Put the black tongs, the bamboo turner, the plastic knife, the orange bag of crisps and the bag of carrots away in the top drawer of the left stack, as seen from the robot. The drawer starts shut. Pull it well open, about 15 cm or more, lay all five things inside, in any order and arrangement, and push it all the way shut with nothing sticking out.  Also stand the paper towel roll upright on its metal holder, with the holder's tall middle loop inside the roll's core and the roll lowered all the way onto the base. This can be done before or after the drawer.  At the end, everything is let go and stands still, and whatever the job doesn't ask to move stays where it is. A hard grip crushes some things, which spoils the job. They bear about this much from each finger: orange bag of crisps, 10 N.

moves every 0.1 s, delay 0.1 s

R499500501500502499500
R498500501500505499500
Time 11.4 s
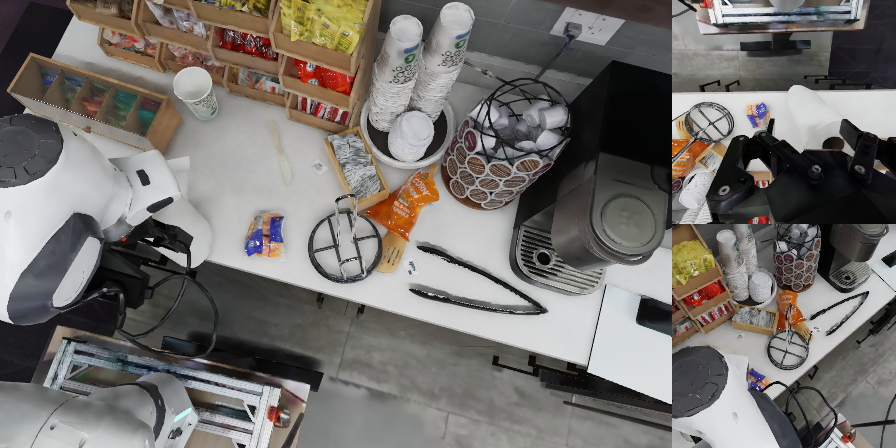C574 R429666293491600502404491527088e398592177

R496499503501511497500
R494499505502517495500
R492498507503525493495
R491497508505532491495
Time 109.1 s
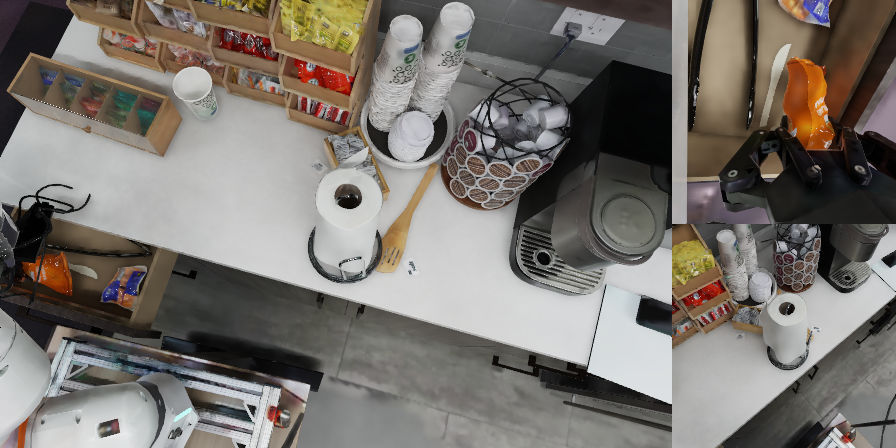C574 R318761297491596474502474403057e384605280

R490531508500504499500
R492523510500504499500
R494516511500504499500
R495511512500504499500
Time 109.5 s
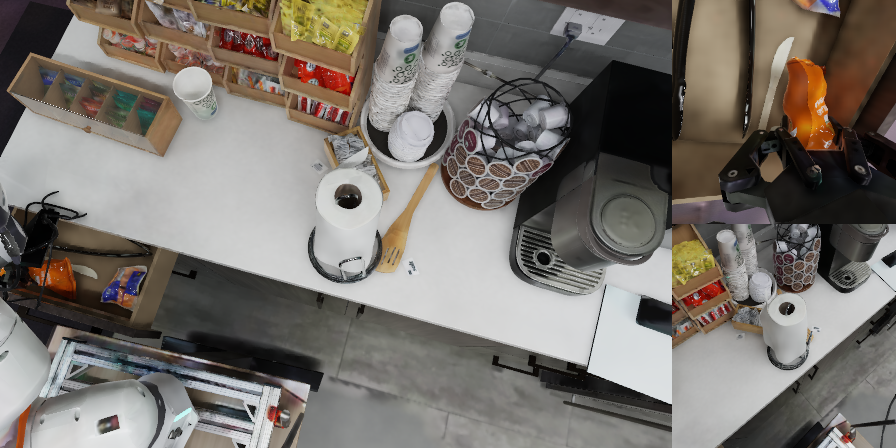C574 R316768296491596474502474403057e381611283

R495508513500504499500
R496508513500504498500
R496508512500504498500
R497508509500503498500
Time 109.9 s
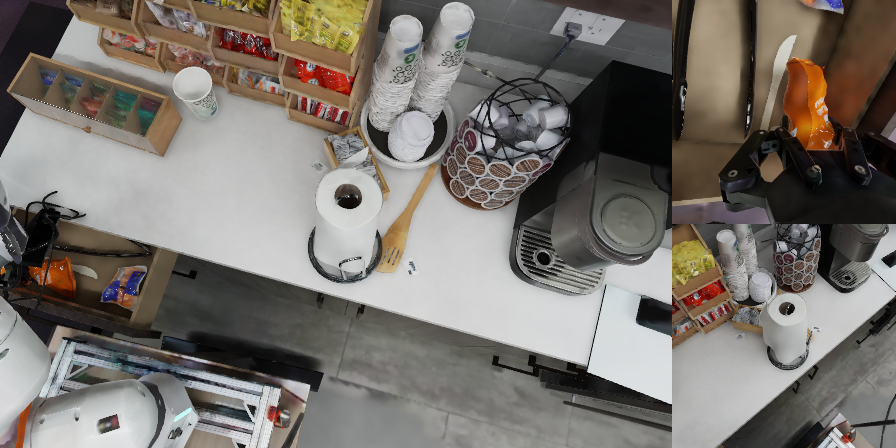C574 R316769297490596474501474403057e381612284

R498506505
R500503502
R501500500
R502498499
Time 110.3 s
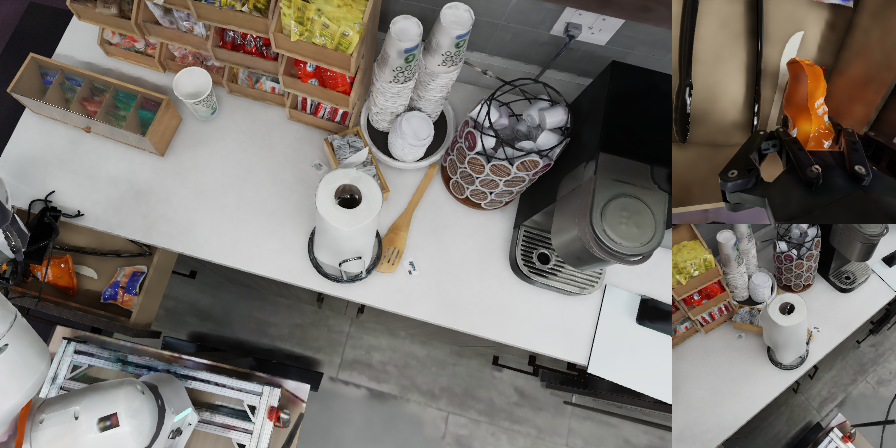C574 R315771299491596475498475403057e379614285

R502497499
R502497499
R502497499
R501497499
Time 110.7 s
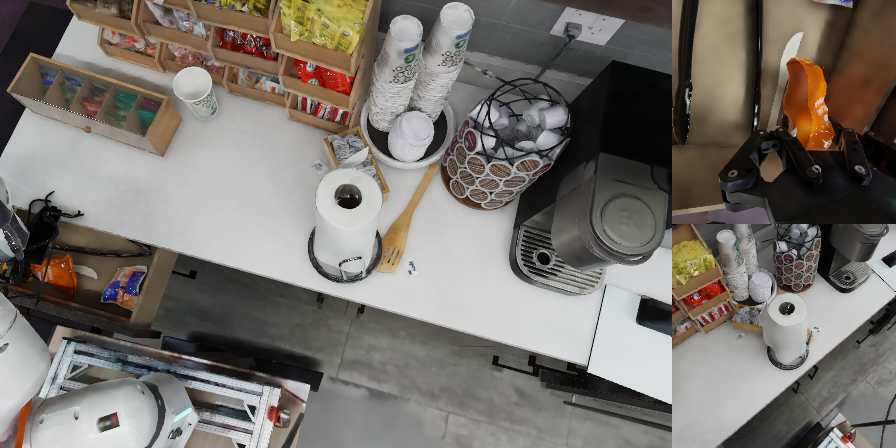C574 R315771299491596474498474403057e379614285

R501497499
R501497499
R501497499
R501497499
R501498499
R501498499
R501499499
R502499498
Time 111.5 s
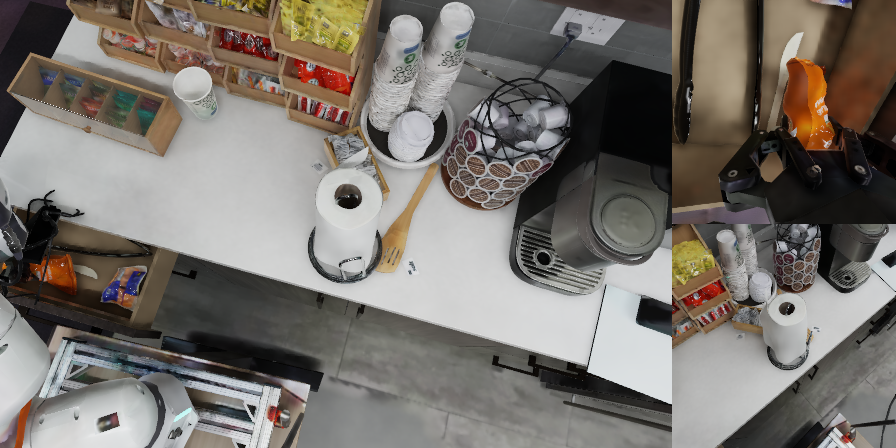C574 R315770299491596474498474403057e379614285

R502500498
R501500498
hold
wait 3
R500500501500501501522
